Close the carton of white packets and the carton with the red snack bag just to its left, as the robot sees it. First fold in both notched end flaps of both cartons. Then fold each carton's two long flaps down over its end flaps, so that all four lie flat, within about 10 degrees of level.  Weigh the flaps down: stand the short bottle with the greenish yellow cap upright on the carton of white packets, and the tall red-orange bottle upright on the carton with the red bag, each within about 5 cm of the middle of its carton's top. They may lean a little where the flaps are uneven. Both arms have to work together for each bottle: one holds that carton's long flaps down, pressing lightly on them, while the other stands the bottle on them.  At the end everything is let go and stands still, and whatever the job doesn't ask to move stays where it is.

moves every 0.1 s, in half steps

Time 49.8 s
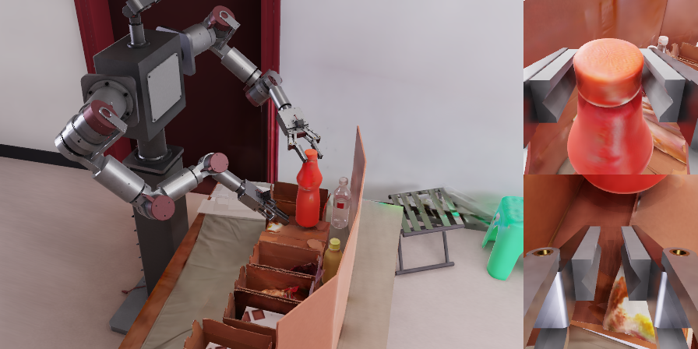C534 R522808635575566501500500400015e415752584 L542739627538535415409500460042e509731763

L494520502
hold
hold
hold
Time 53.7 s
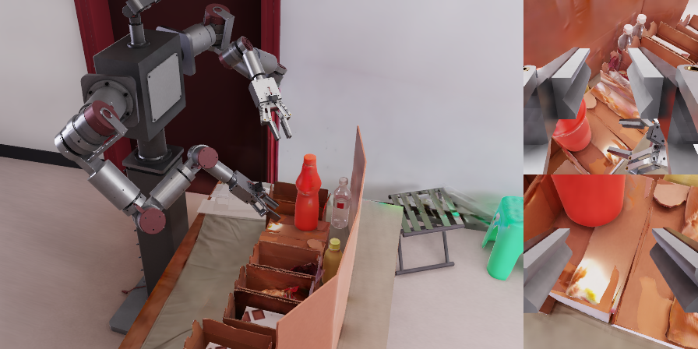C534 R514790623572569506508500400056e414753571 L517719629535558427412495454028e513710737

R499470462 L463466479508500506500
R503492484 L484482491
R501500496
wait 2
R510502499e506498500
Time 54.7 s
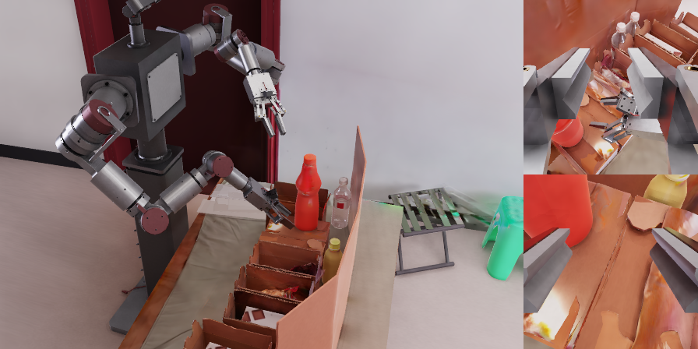C534 R528793614570571506511497401057e422749566 L513716627534560428411495454028e511704731

R615506436e555462480
R612496428503502497500e552460479
R600486428505506496500e545462482
R577484436503506497500e536468487
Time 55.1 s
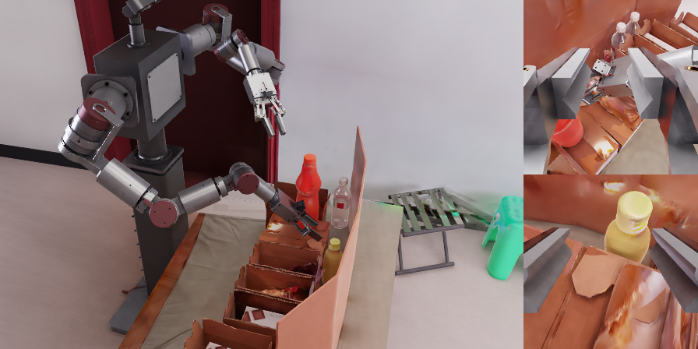C534 R548793601571570506510499400057e431742562 L513716627534560428411495454028e511704731

R550486461503504497500e523480492
R522492484e509492497
R505498496
hold
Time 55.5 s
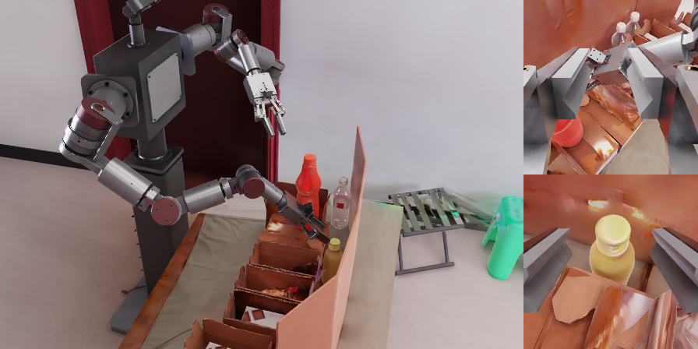C534 R554791596572569506508500400057e434739561 L513716627534560428411495454028e511704731

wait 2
L501512497
L500524494
L500528494
L500528494
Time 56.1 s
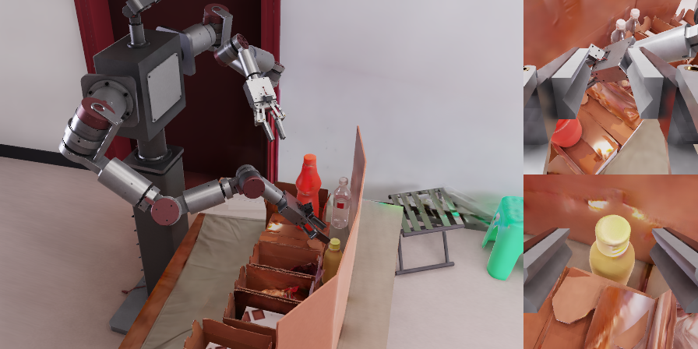C534 R554791596572569506508500400057e434739561 L513720626534560428411495454028e511707732

L500530494e506506511
L501530496e507502513
L505528496
L502528495
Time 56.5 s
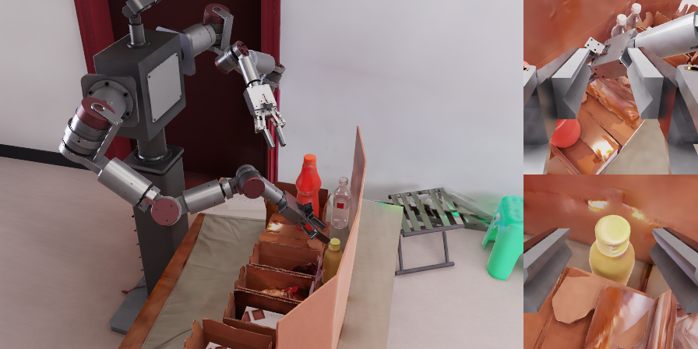C534 R554791596572569506508500400057e434739561 L513726625534560428411495454028e511709734

L500528494
L500528494
L501530496
L501528496
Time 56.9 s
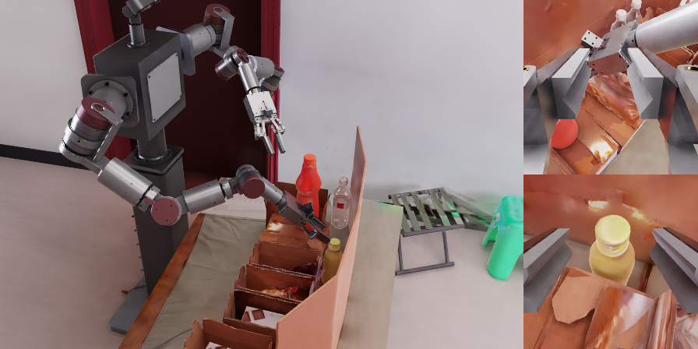C534 R554791596572569506508500400057e434739561 L513731624534560428411495454028e510712735

L502528495
L502530493
L500530494e502506506
L501528496e502504506
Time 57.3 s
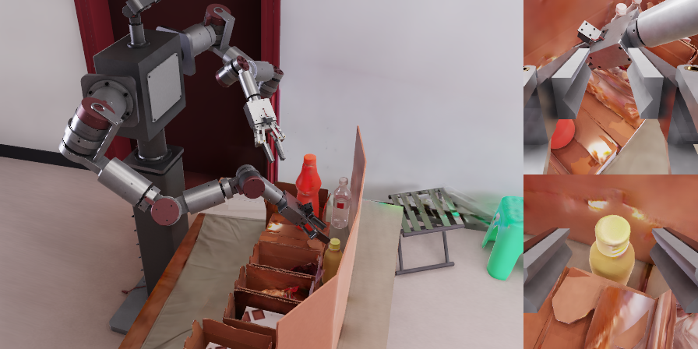C534 R554791596572569506508500400057e434739561 L513737622534560428411495454028e510714736

L502528495
L502528495
L501528496
L500528494
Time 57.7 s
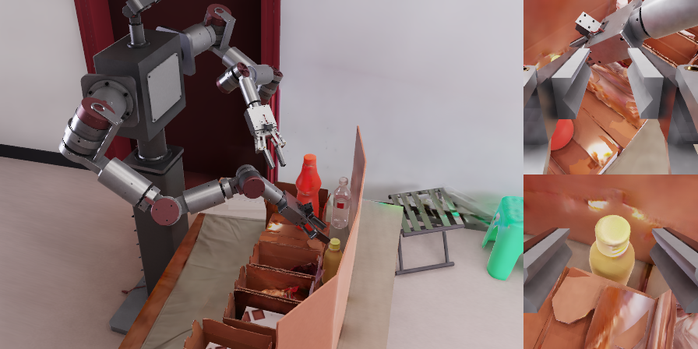C534 R554791596572569506508500400057e434739561 L514743621534560428411495454028e509717737

L500528494
L500528494
L500530494
L501528496
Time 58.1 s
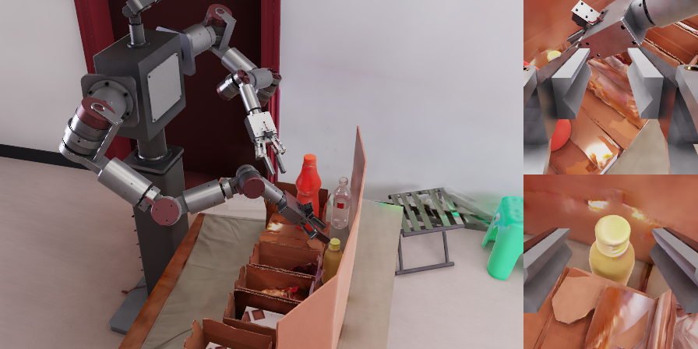C534 R554791596572569506508500400057e434739561 L514748620534560428411495454028e508719738

L501528496
L500528494
L500528494
L500528494
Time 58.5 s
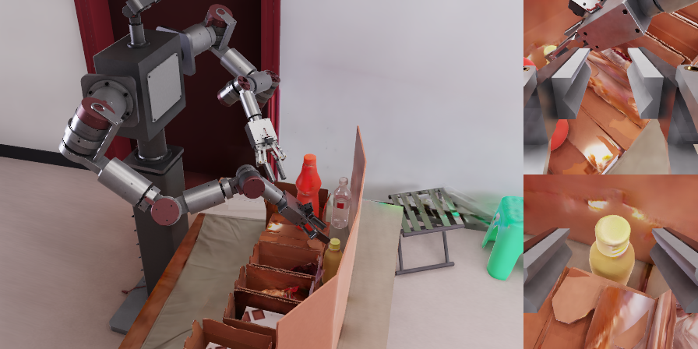C534 R554791596572569506508500400057e434739561 L514753619534560428411495454028e507722739

L500530494
L501528496
L501528496
L500528494
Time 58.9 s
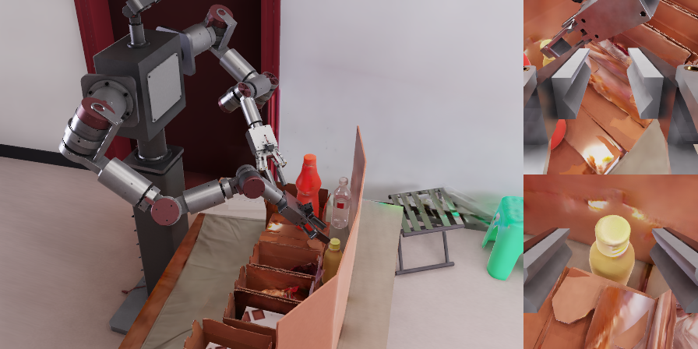C534 R554791596572569506508500400057e434739561 L515759618535560428412495454028e505724740

L498528494
L498528494
L500528494e498502501
L500528494e498502501
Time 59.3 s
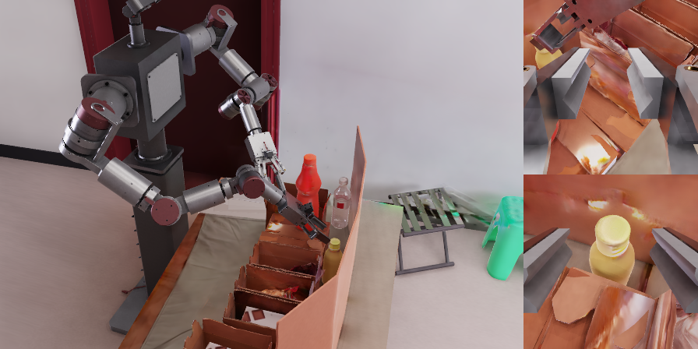C534 R554791596572569506508500400057e434739561 L514765616534560428412494454028e504726740

L500526494
L502526493
L498528494
L498528494
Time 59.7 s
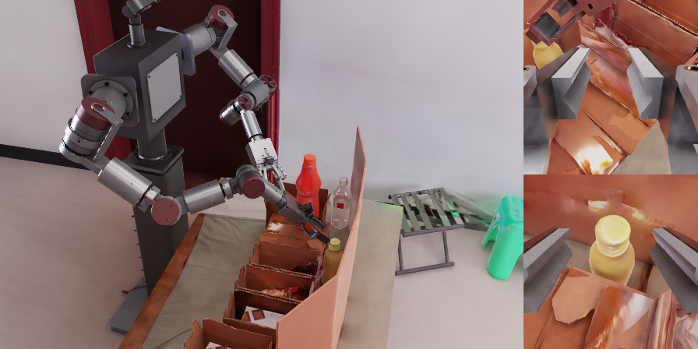C534 R554791596572569506508500400057e434739561 L515770615535560428412495453028e503727740

L500530494
L500528494
L498526494
L498528494
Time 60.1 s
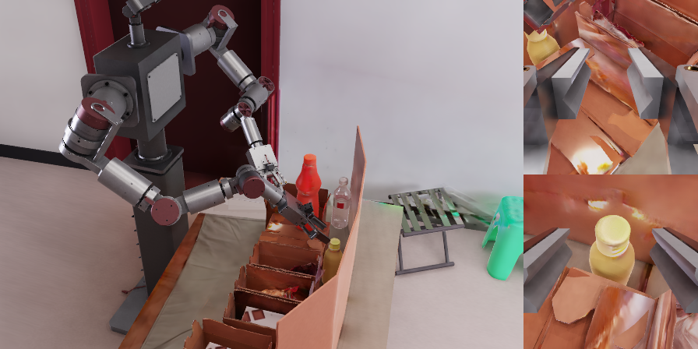C534 R554791596572569506508500400057e434739561 L515776614535560428412495453028e501729740

L498528494
L500528494
L499528492
L498526494
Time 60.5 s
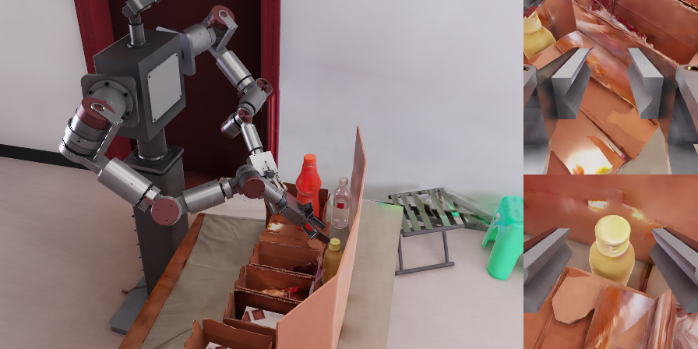C534 R554791596572569506508500400057e434739561 L515782613535560428412495453028e499731740

L498526494e498498494
L500528494e497498492
L502526493
L500526494
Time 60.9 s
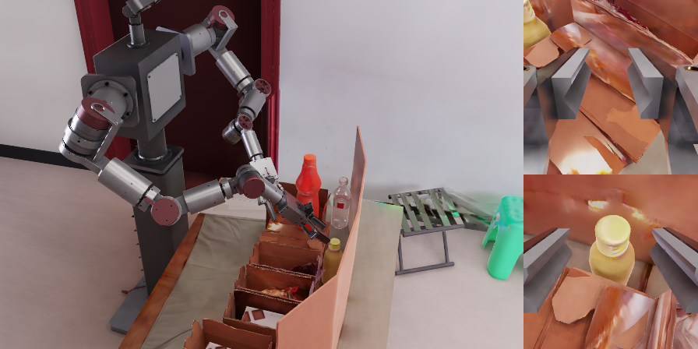C534 R554791596572569506508500400057e434739561 L516787612535560428412495453028e498731739

L497528492
L498528494
L498526494
L498528494
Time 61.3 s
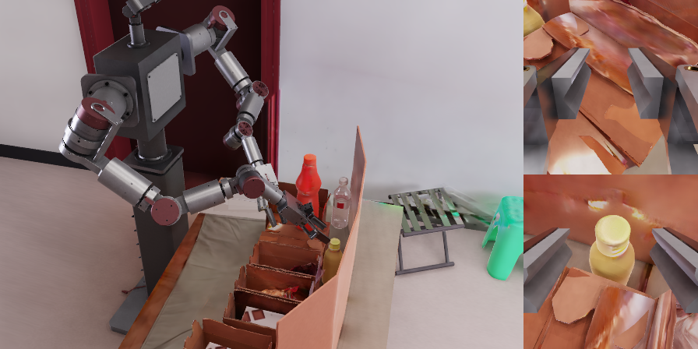C534 R554791596572569506508500400057e434739561 L516793610535560428412495453028e495733738

L497526492
L497526492e494496489
L498524494e496496489
L502520495
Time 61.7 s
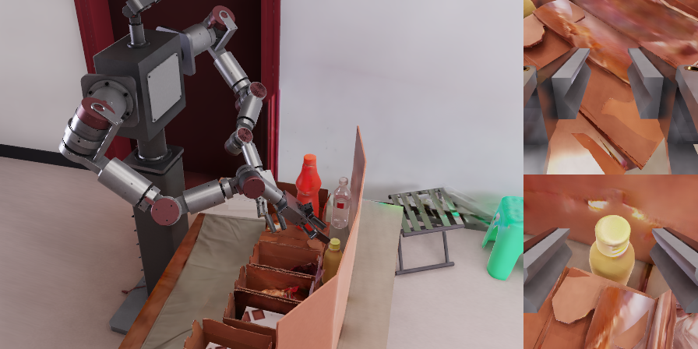C534 R554791596572569506508500400057e434739561 L516799609535560428412495453028e493733736

L501516496
L498516494
L498516494
L497514497
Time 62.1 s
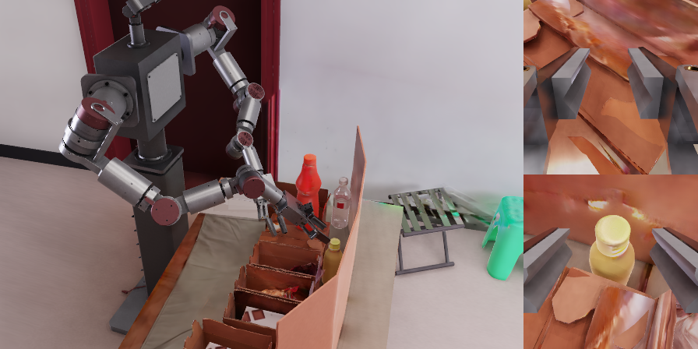C534 R554791596572569506508500400057e434739561 L516802608535560428412495453028e491734735

L497512497
L499512496
L499510496e501492491
L499508498e506490492
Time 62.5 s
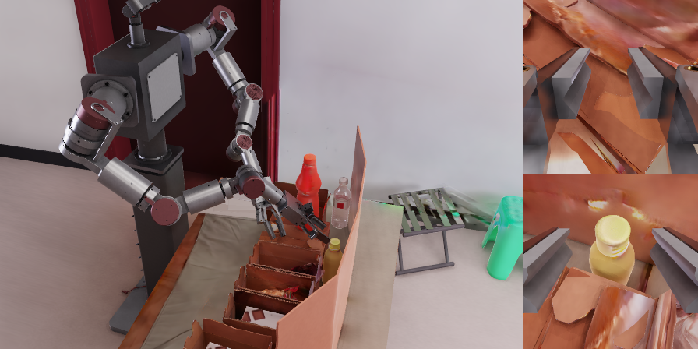C534 R554791596572569506508500400057e434739561 L515805608534560428412495453028e490734734

L503504497
L501506497
L499506498
L497506499
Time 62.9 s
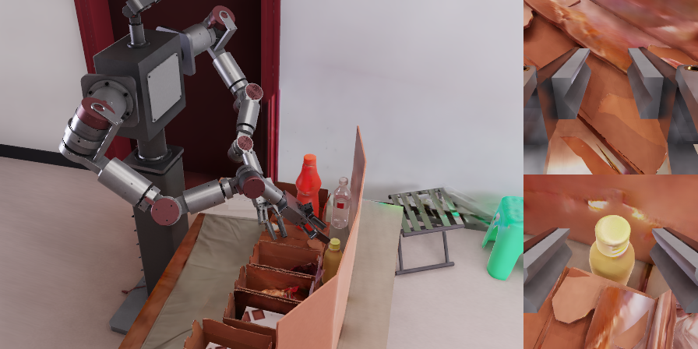C534 R554791596572569506508500400057e434739561 L516805607535560428412495453028e490733733

L499506498
L499506498
L499506498
L497504499e504492492
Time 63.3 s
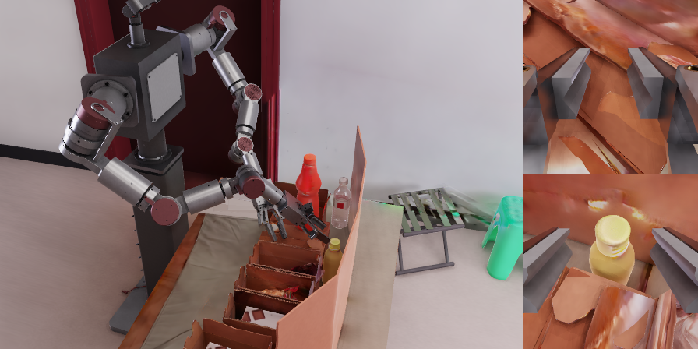C534 R554791596572569506508500400057e434739561 L516807607535560428412495453028e489733733

L497504499e506490494
L501502497
L502504499
L501504497
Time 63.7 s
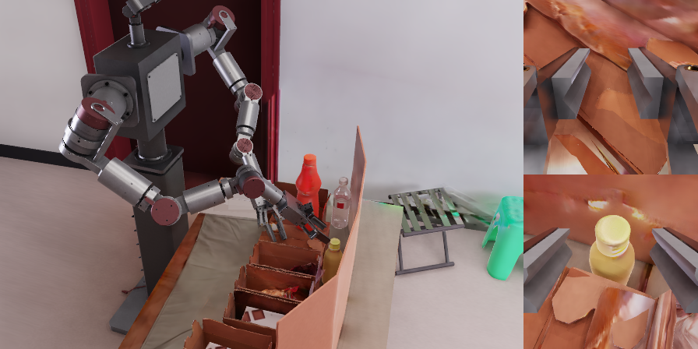C534 R554791596572569506508500400057e434739561 L516808607535560428412495453028e489732732

L499506498
L499504498
L497504499
L497504499
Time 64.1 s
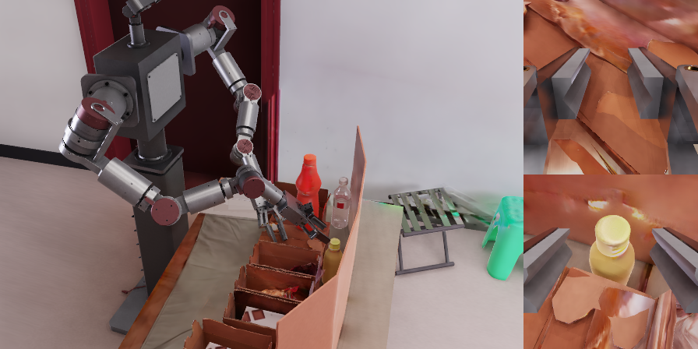C534 R554791596572569506508500400057e434739561 L516808606535560428412496454028e489732731

hold
Le507492495
Le508492497
hold
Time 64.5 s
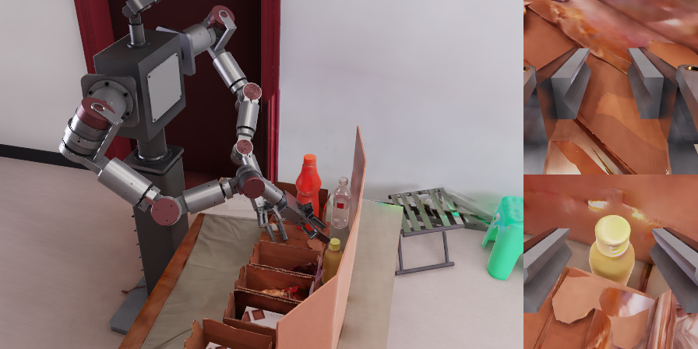C534 R554791596572569506508500400057e434739562 L516808606535560428412496453028e489731730

hold
hold
R508500497e502500506
R527504492501502497500e506498523
R545514490e510494541
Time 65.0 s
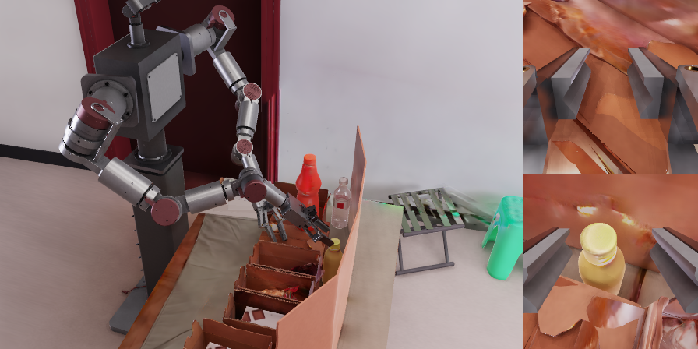C534 R558792593573568504507499400057e434739564 L516808606535560428412496453028e489731730

R544532497e513492553
R531548508e511490554
R513554519501500502500e508492546
R501540521e505494532
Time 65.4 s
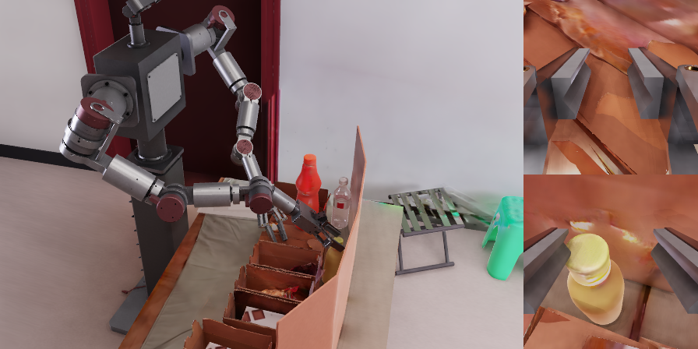C534 R566797594575566505506501400059e437737573 L516808606535560428412496453028e489731730

R496518512e501496515
R492514503
R491514499
R492512496
R492512496
R491512499
R491512499
R493512498
R493512498
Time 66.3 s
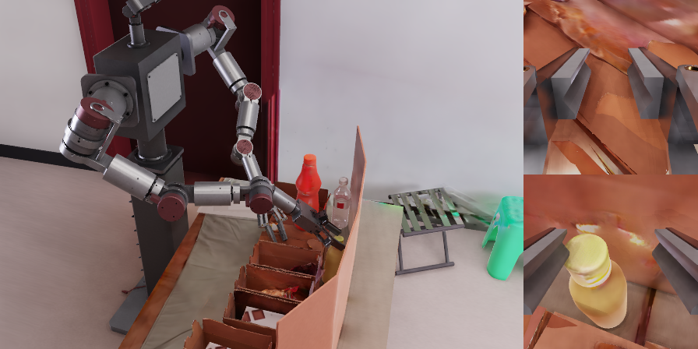C534 R567797595575565505506501400060e437736575 L516808606535560428412496453028e489731730

R492506494
R490502489
R489500487
R492498490
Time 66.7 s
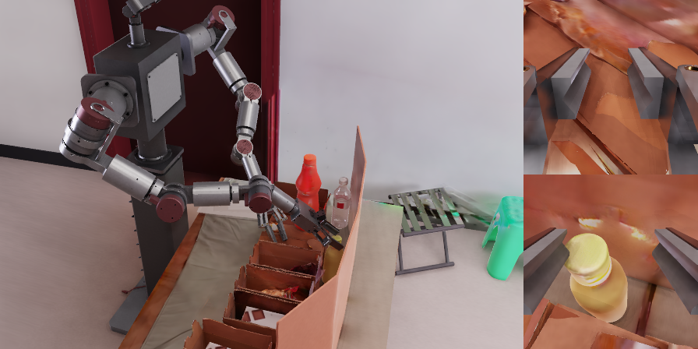C534 R565797595574567506507501400060e436737574 L516808606535560428412496453028e489731730

R494496489
R495494491
R494492494
R492488496
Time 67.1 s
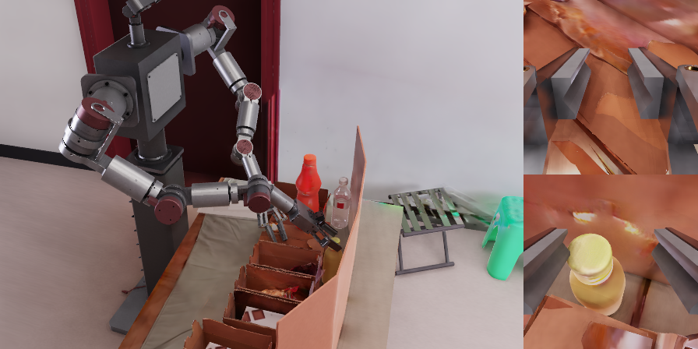C534 R563797594573568505507500400059e436738573 L516808606535560428412496453028e489731730

R488486502
R485482505
R483484510
R481486511
